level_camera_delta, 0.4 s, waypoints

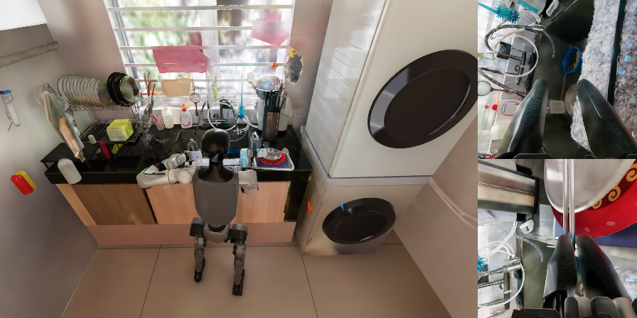R 115 816 1109, 45 55 71, 5 77 -63, 4. L -229 755 1028, 52 35 78, 18 85 -50, 28. Camera 886, 0 61 79, 100 0 0

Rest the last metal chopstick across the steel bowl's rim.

R501505499499502500513 L500500500500500500501
